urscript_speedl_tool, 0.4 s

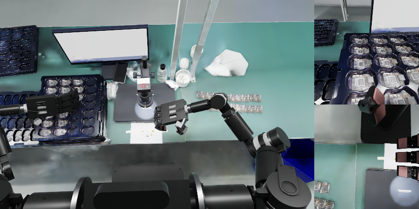R 106 1244 317, -27 54 -80, -47 65 60, 74, tips -31 89 163, -12 167 191, -17 191 168, -15 210 139. L -578 1256 452, 29 93 -22, -54 -3 -84, 117, tips -31 -93 163, 58 -217 210, 49 -244 186, 47 -261 153. Camera 1466, 1 94 34, 100 -1 0

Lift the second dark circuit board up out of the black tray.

speedl(in_tool([0.000, 0.000, 0.000, 0.00, 0.00, 0.00]), a=5) # right
rq_move(93) # right
set_thumb([0.000, 0.000, 0.000]) # right
set_index([0.000, 0.000, 0.000]) # right
set_middle([0.000, 0.000, 0.000]) # right
set_ring([0.000, 0.000, 0.000]) # right
speedl(in_tool([-0.002, 0.006, -0.012, 0.00, 0.00, 0.00]), a=5) # left
rq_move(11) # left
set_thumb([0.000, 0.000, 0.000]) # left
set_index([0.000, 0.000, 0.000]) # left
set_middle([0.000, 0.000, 0.000]) # left
set_ring([0.000, 0.000, 0.000]) # left
